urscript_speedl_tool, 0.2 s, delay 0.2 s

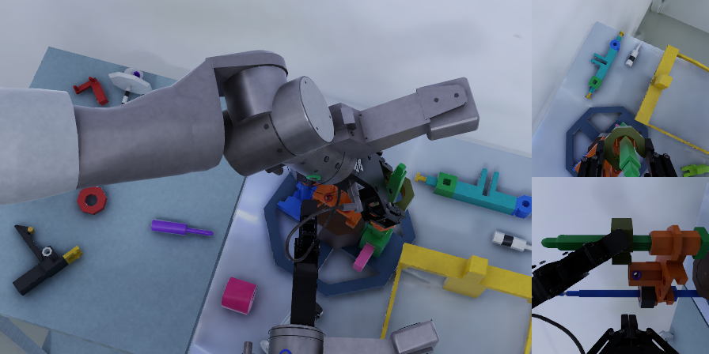R 48 872 349, 7 -1 100, 0 100 1, 0. L 134 855 361, 50 86 10, 19 0 -98, 46. Camera 1031, 0 91 41, 100 0 0

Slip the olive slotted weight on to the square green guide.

speedl(in_tool([0.000, 0.000, 0.000, 0.00, 0.00, 0.00]), a=5) # right
rq_move(255) # right
speedl(in_tool([-0.009, 0.001, 0.016, 0.00, 0.00, 0.00]), a=5) # left
rq_move(251) # left
